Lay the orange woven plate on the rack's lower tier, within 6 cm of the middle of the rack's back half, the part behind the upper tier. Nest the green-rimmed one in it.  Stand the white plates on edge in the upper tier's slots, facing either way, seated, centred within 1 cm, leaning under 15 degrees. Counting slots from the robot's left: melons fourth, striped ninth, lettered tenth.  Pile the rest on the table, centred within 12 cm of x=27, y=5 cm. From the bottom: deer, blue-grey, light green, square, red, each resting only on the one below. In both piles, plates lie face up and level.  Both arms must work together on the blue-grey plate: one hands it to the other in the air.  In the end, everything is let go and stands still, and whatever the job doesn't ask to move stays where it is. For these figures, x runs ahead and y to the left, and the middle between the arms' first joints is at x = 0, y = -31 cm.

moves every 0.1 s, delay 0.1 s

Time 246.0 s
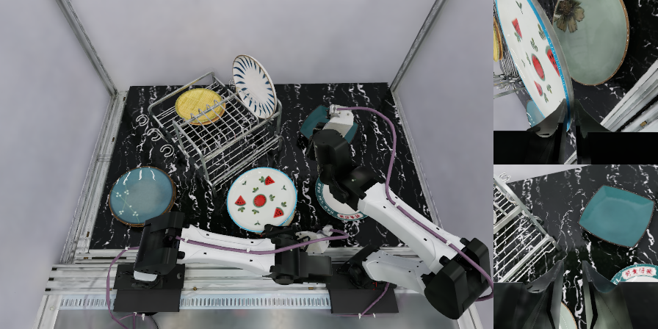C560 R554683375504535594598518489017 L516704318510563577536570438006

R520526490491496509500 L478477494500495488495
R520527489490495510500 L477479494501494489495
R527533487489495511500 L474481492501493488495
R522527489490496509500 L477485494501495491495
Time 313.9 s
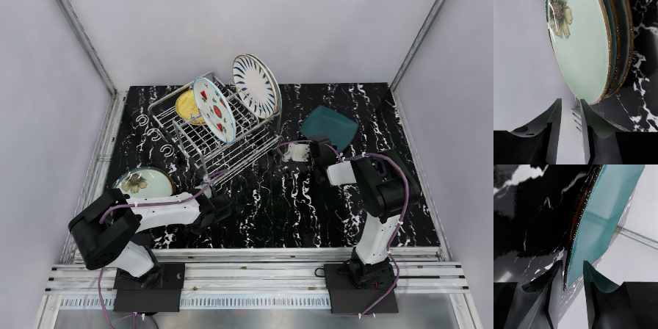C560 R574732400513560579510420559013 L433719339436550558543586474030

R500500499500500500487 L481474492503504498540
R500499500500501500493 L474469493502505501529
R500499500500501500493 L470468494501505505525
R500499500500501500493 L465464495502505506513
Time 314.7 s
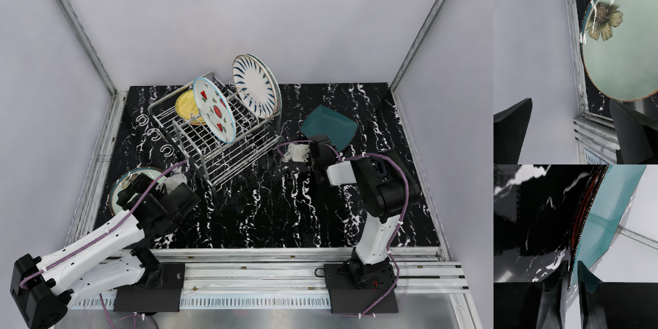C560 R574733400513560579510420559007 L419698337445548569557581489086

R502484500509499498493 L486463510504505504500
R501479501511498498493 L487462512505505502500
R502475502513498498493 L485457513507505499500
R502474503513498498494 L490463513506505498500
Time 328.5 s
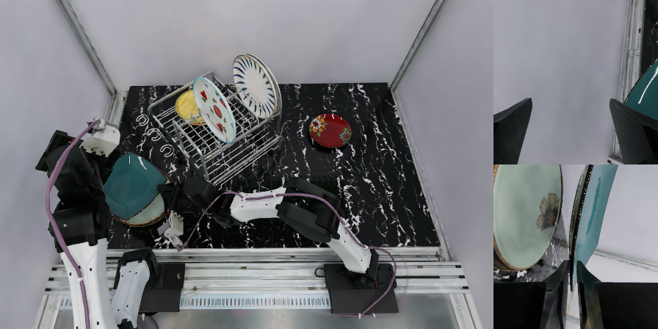C560 R435710349407531518469405503005 L397653346452526584566574514086

R498495499
R498496499
R499496500
R500503500500500500495
R501510501499500499495
R503520502499500497495
R505529503499500495495
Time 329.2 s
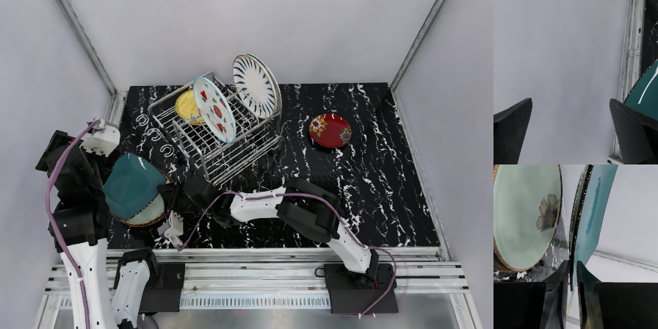C560 R435711349407532517469405504005 L397653346452526584566574514086

R507535503498500494495
R509538503498500493495
R509537501499500493495
R509537500499500493495
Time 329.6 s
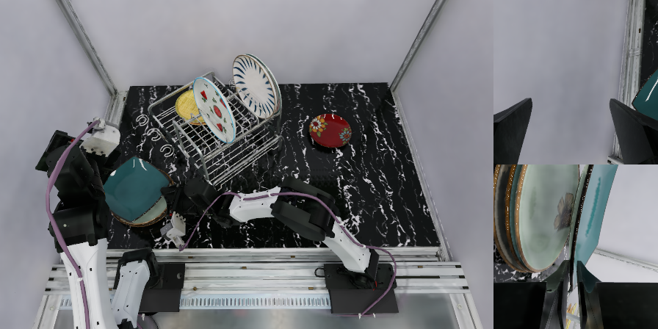C560 R435718351408536518465407506005 L397653346452526584566574514086

R508529498499500494495
R508528497499499495495
R507526498500499495495
R507523498500499495495
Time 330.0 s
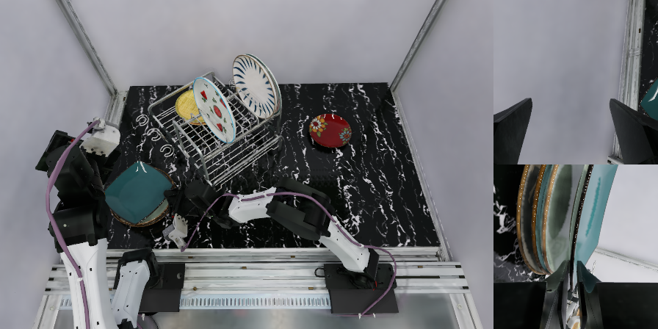C560 R436724351410539517461408507005 L397653346452526584566574514086

R507525498500499495495
R507524497500499495495
R506522497500499496495
R506520497500499496495
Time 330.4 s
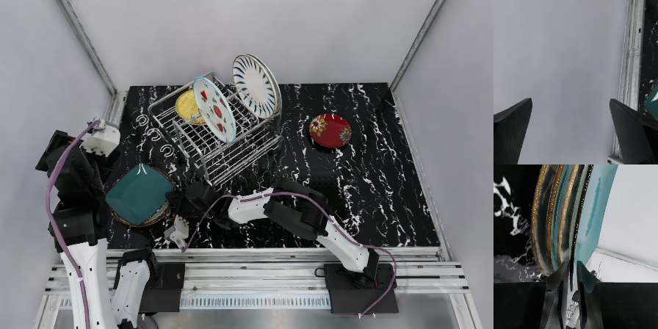C560 R436727351410541517460409508006 L397653346452526584566574514086

R507523497500499495495
R507525497500499494495
R507527497500499493495
R508527497500499493495
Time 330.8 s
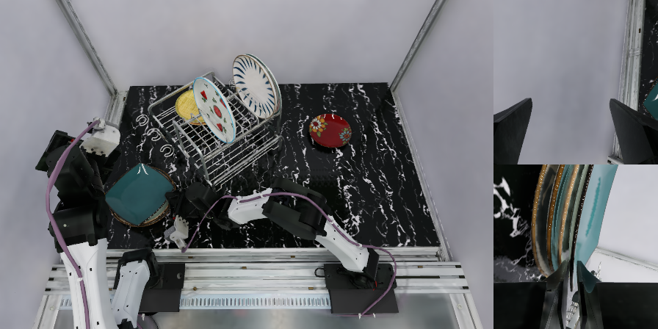C560 R436728351410540518461408507006 L397653346452526584566574514086

R508526496499499493495
R508525496499499492495
R509525496499499492495
R509525496499499492495
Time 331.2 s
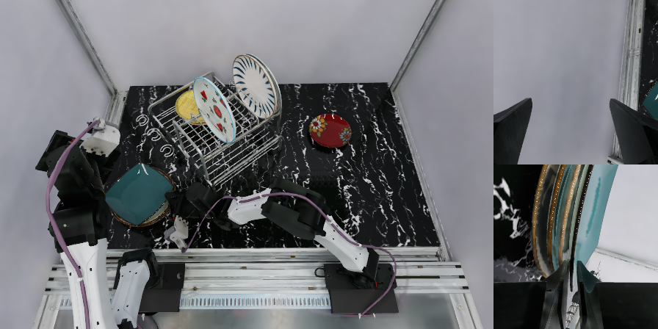C560 R436728351410539518462408507006 L397653346452526584566574514086

R509525496499499492495
R509525496499499492495
R509525496499499492495
R509525496499499492495
R509524496498499492495
R508523496498499493495
R508523496497500493495
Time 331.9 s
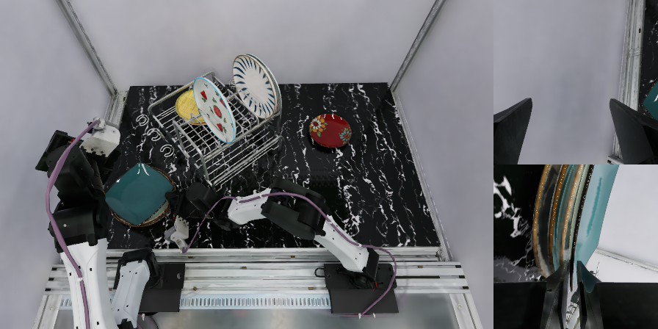C560 R436728352410539518461408505005 L397653346452526584566574514086

R508523496497500493495
R508523496497500493495
R508523496497500493495
R508524495497500493495
R508523495497500493495
R508523496497500493495
R508523496497500493495
R508523496497500493495
R508523496497500493495
R508523496497500493495
R508522496497500493495
R508522496497500493495
R508522496497500493495
R508521496497500494515
R507520496497500494515
R507519496497500494514
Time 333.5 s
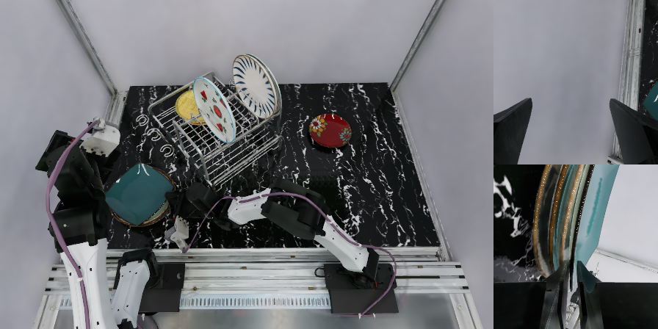C560 R435727352409537518463407503017 L397653346452526584566574514086

R509523496496500492500
R513525495496500492500
R518527494496500492500
R525528493496501492500
